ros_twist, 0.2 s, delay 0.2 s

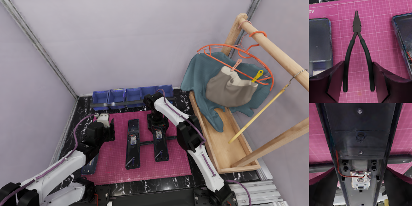R 338 -32 51, -8 -7 -99, 11 -99 6, 74. L 306 262 93, 82 2 -57, 1 -100 -3, 51. Camera -45 -30 817, 62 3 -78, 3 -100 -2

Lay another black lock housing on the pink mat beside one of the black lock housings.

right_twist: {linear: {x: 0.000, y: -0.001, z: 0.002}, angular: {x: 0.00, y: 0.00, z: 0.00}}
right_gripper: {position: 0.033}
left_twist: {linear: {x: 0.014, y: 0.019, z: -0.019}, angular: {x: 0.00, y: -0.06, z: 0.05}}
left_gripper: {position: 0.010}
